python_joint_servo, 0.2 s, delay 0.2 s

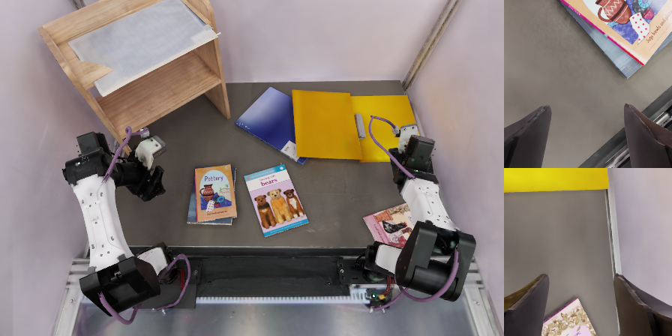R joints -18 68 36 -9 14 -28, 290 -458 110, 62 -46 -63, -13 -86 49, 54. L joints 24 62 67 -77 37 62, 206 315 210, 45 -45 -77, -69 -72 1, 59. Camera -166 12 954, 48 4 -87, 0 -100 -4
right.servo_j([-0.312, 1.181, 0.636, -0.150, 0.244, -0.481])
right.gripper.move(0.054)
left.servo_j([0.418, 1.085, 1.174, -1.348, 0.638, 1.079])
left.gripper.move(0.059)

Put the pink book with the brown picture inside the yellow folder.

right.servo_j([-0.477, 1.164, 0.664, -0.274, 0.253, -0.195])
right.gripper.move(0.056)
left.gripper.move(0.060)
